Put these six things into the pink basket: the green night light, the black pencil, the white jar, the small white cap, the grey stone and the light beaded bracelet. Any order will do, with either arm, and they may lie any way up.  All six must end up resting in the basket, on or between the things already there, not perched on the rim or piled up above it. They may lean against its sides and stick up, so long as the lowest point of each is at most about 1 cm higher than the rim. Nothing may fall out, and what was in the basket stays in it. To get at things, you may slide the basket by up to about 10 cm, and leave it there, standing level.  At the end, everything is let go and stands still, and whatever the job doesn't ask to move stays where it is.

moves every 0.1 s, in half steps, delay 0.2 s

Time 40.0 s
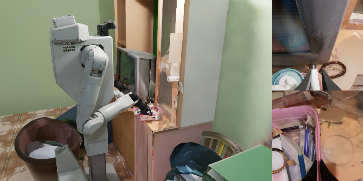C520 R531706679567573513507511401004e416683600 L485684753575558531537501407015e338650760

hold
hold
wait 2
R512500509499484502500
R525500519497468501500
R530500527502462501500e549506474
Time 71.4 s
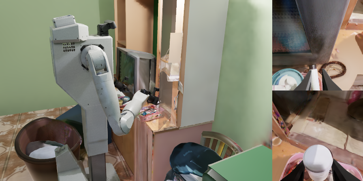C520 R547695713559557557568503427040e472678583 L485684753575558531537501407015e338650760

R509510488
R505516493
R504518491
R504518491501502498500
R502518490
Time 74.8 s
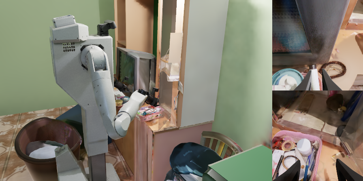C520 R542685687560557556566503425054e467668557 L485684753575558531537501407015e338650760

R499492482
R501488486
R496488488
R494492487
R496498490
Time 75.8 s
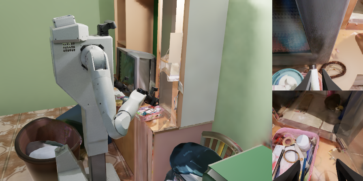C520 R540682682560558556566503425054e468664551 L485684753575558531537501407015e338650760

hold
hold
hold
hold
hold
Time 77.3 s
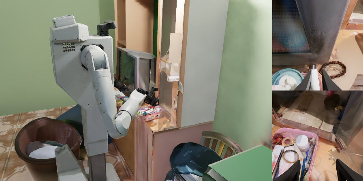C520 R540682681560557555566503425054e469664551 L485684753575558531537501407015e338650760

done
